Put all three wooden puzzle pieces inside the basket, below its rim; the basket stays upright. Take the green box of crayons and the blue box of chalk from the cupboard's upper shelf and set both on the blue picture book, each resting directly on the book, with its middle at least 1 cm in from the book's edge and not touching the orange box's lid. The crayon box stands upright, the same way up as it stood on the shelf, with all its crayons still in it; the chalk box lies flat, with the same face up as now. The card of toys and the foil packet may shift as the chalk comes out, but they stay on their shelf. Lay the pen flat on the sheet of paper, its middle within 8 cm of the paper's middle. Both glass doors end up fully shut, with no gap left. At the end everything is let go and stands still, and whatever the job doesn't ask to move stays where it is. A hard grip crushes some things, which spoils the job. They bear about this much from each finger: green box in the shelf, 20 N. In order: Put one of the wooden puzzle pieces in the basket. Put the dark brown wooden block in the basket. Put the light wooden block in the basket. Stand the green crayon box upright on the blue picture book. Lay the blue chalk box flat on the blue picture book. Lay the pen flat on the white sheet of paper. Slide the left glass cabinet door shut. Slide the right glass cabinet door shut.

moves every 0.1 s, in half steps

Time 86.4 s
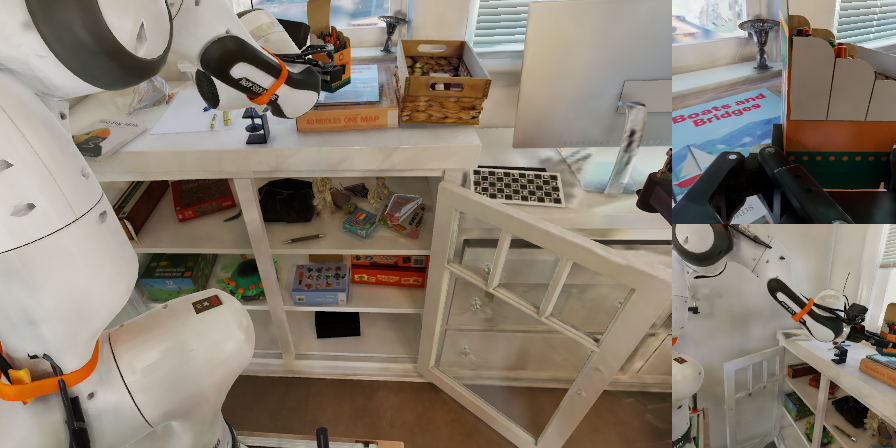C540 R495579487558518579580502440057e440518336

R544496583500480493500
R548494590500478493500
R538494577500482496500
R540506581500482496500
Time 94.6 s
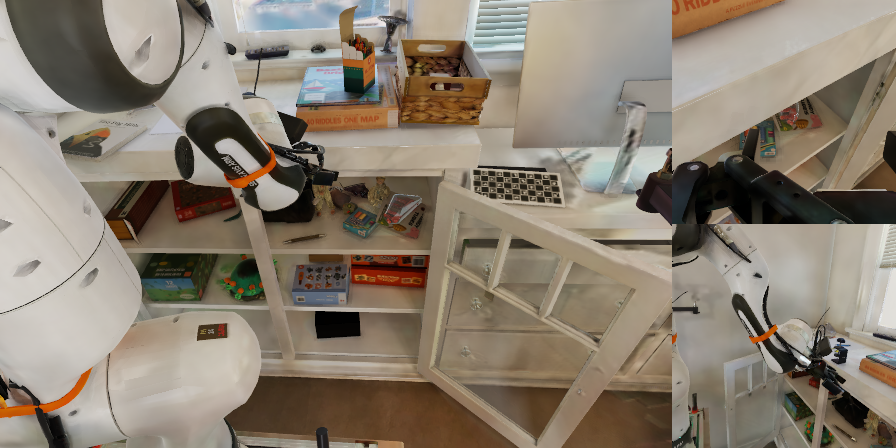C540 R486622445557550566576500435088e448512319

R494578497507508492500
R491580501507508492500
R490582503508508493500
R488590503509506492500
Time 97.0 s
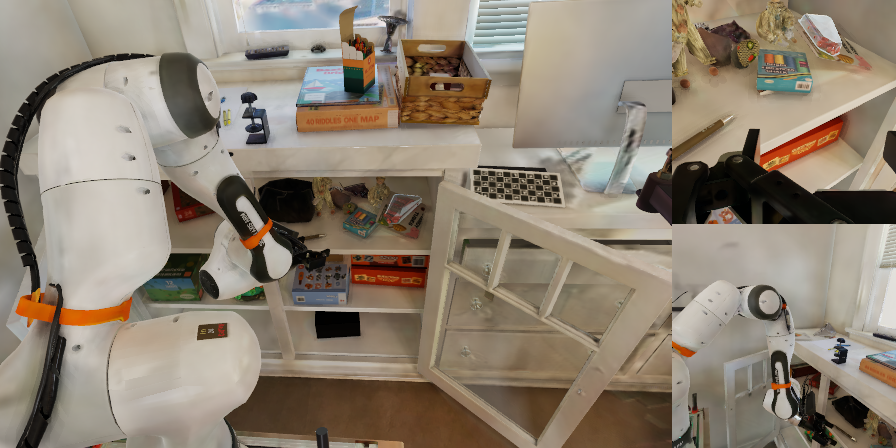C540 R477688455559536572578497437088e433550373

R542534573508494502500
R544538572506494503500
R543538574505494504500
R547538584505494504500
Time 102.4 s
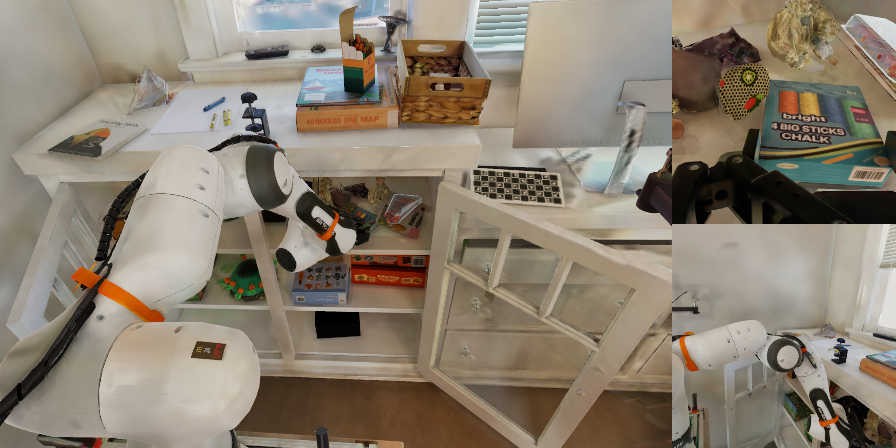C540 R504707497554533578582501443088e450589385

R505514504
R505512504
R504510502
R504506502
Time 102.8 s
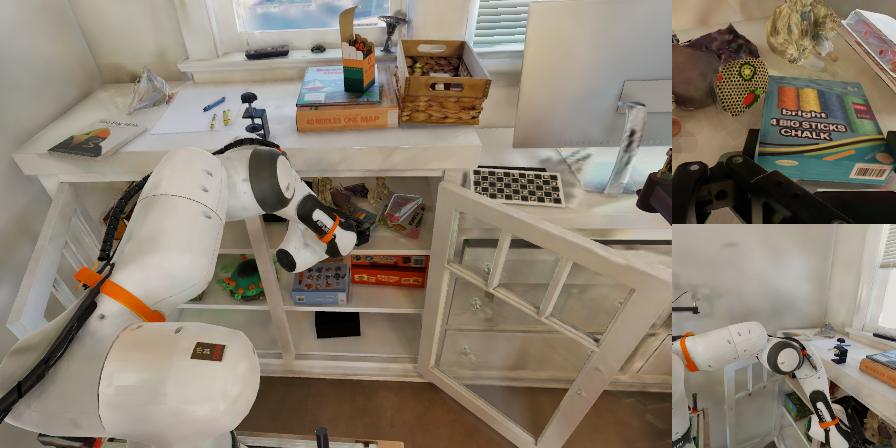C540 R505708497554533577582501442088e451591385

R503504501
hold
hold
hold
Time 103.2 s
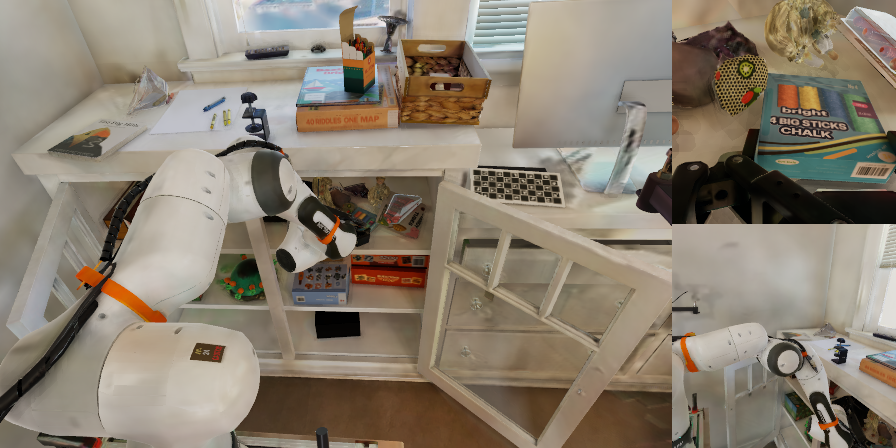C540 R505709497555533577581500442088e451592385

hold
R500496500502500499460
R500496500502500499460
R500496500502500499460
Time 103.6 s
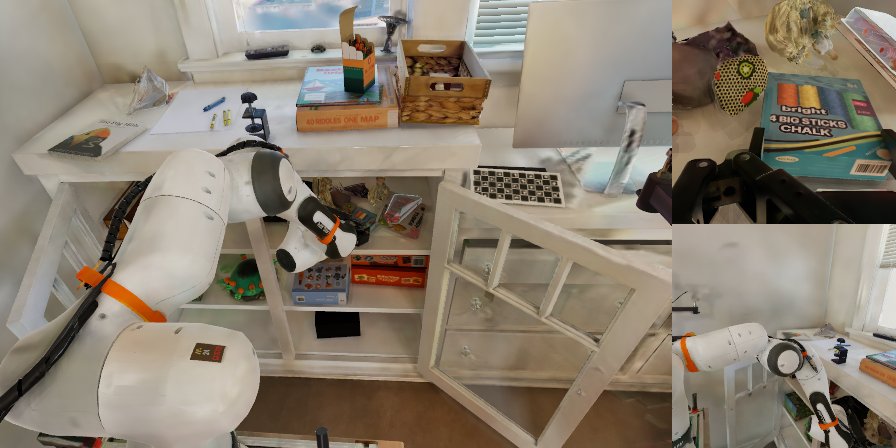C540 R505709497555533577581500442081e451592385

R499498498502500499460
R499498498502500499460
R499498498502500499460
hold
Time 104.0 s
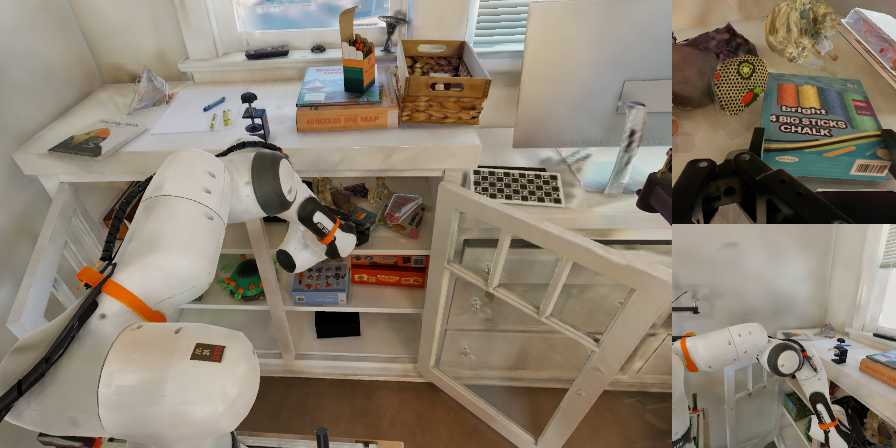C540 R505709497555532577581500442081e451592385

hold
hold
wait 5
R486478480
R473460462
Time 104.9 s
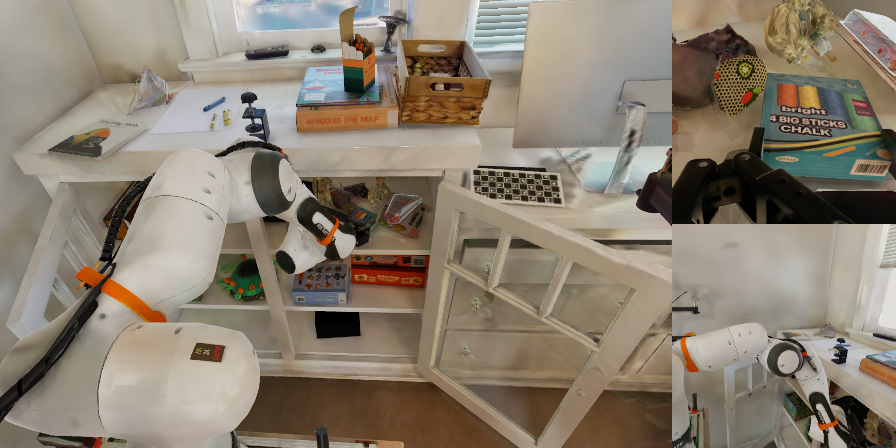C540 R505709497556531577581500442081e450590385

R451436431
R432414407
R431410397
R439414395
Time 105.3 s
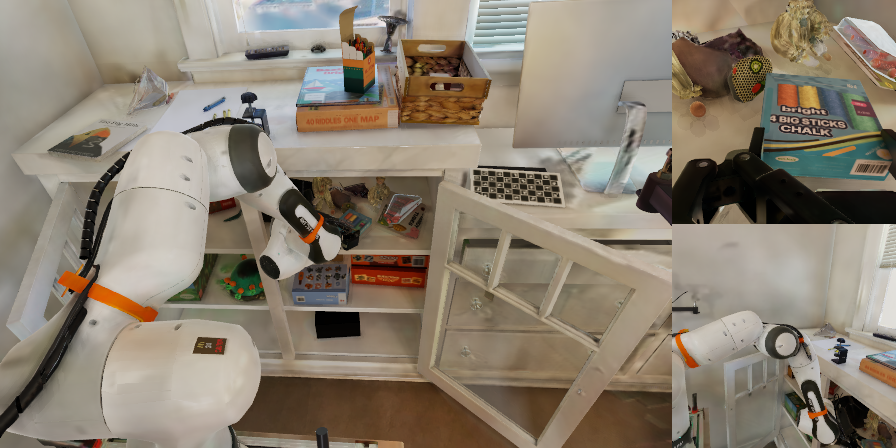C540 R496702487555531577581500442081e444578384

R449422396
R469436414
R474444416498502501490
R476450415
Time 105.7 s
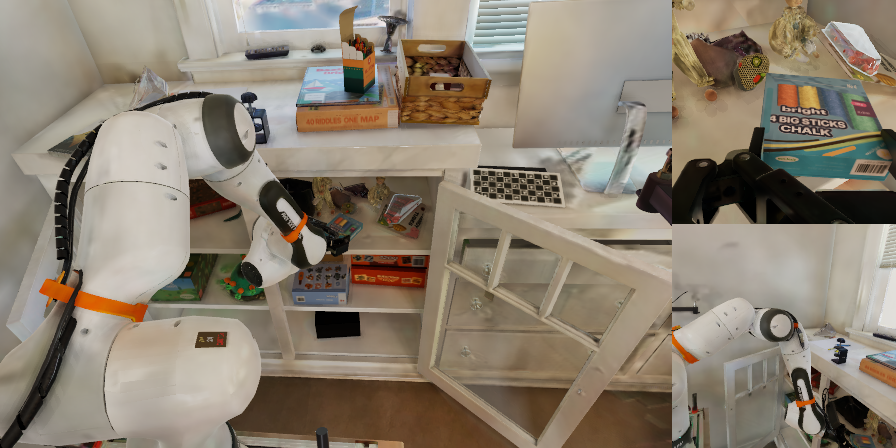C540 R489696474555532577581499442081e439566381

R474452408
R479456424
R477456421
R476454419504504502490
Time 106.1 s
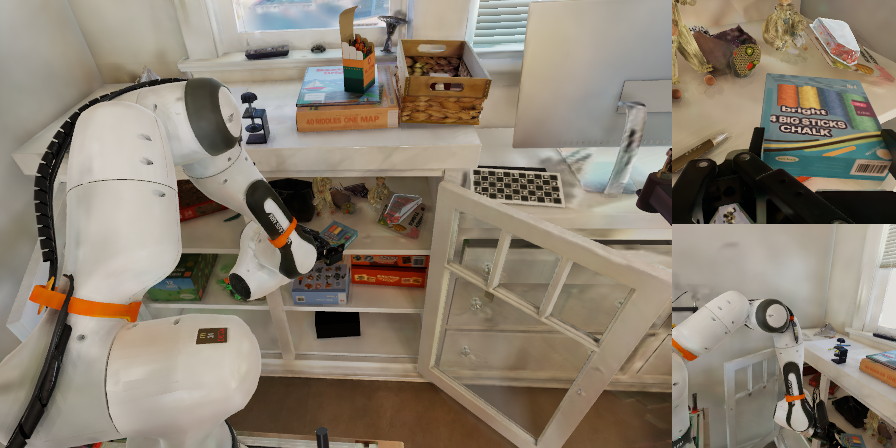C540 R485694464555533577581498442081e436560379

R472454412504506502490
R477458428504504502490
R474456427
R475454425503504501490
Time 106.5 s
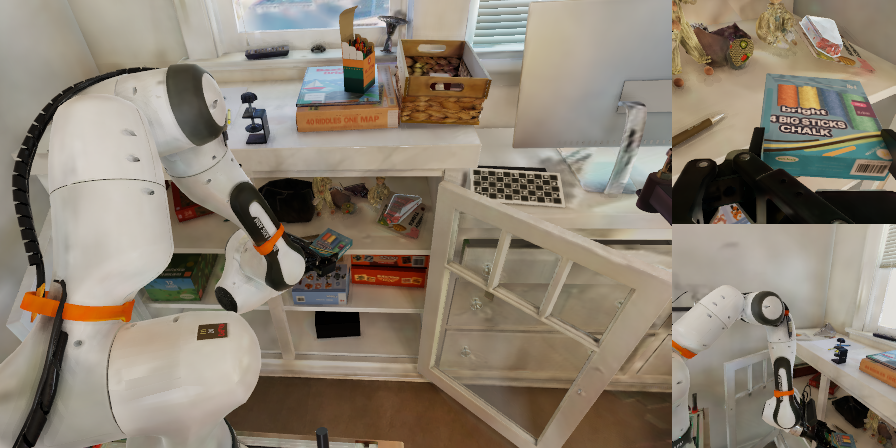C540 R481691451556533576581499441081e432554375

R472454417503506501490
R476458431504506502490
R466436422504504502490
R459414410504504502490
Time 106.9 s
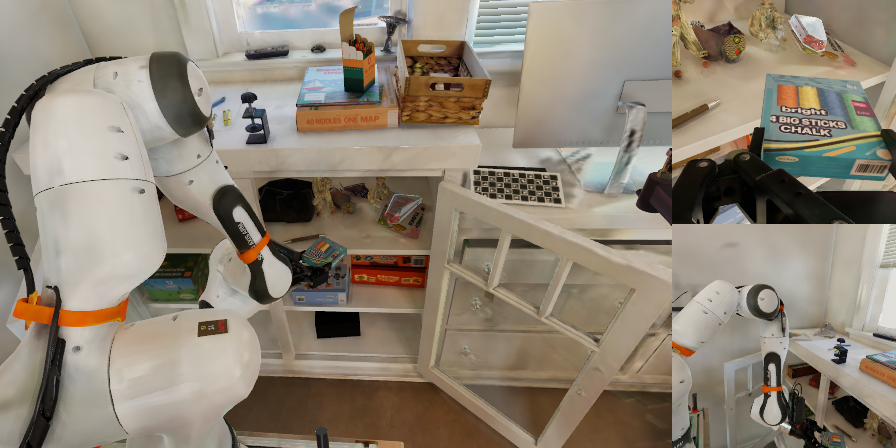C540 R476688440557532575580498440081e429547371

R454376418504506502490
R453344430504506502490
R467368459
R472354472
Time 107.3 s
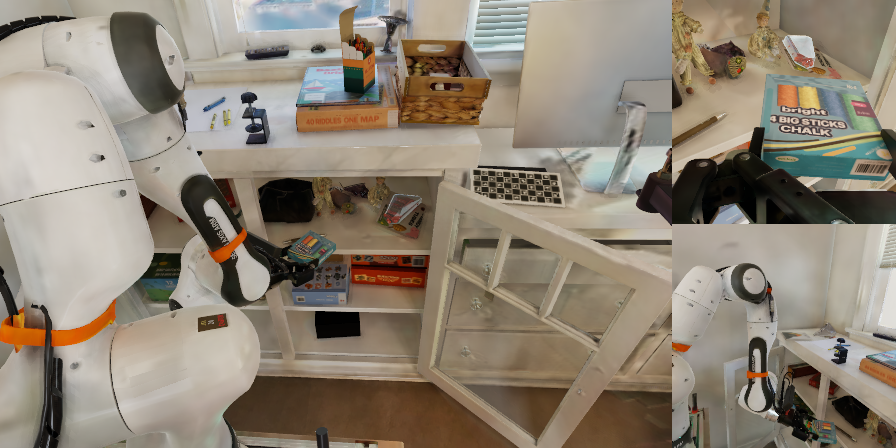C540 R470672431558531575579499439081e428533358

R476348479
R477336481498504504490
R473322481497504506490
R479362484497502506490
